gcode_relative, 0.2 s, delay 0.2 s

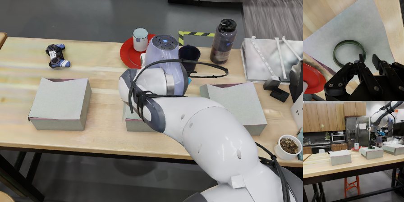R 561 5 116, 15 11 -98, -61 79 -1, 30. Camera 5 175 941, 55 -19 -81, -32 -95 0

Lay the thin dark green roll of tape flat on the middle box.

G91 G1 X-4.3 Y-3.3 Z29.8 A0.3 B0.0 C0.0 S69.6
